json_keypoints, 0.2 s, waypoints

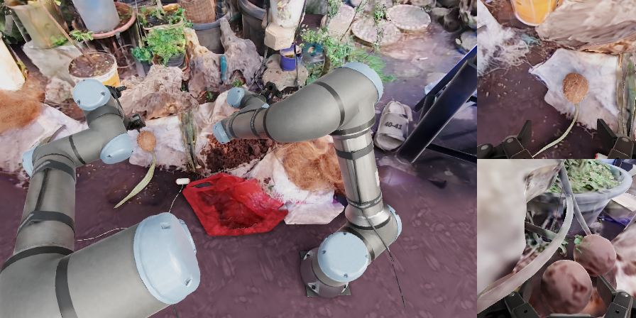R 678 -253 46, 35 -70 -62, -89 -46 2, 88. L 429 341 223, 37 13 -92, 34 -94 0, 87. Camera -176 -25 942, 56 -2 -83, -4 -100 -1
{"right": {"points": [636.6, -169.3, 120.8, 725.8, -228.6, 44.5, 630.3, -278.1, 47.1]}, "left": {"points": [384.4, 325.7, 333.1, 447.0, 290.7, 222.9, 410.6, 391.8, 222.5]}}

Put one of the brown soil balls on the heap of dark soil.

{"right": {"points": [637.1, -170.9, 118.9, 707.8, -239.8, 42.8, 647.8, -270.8, 45.1]}, "left": {"points": [384.6, 325.8, 333.3, 447.2, 290.8, 223.1, 410.8, 391.9, 222.7]}}
